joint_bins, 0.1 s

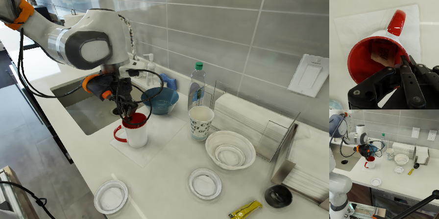R joints -4 1 0 -140 -7 140 7, 476 -41 96, -3 -7 -100, 8 99 -7, 6. Camera 221 -464 497, 57 54 -62, 66 -75 -4

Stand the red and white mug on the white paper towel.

128 128 128 128 128 128 128 1
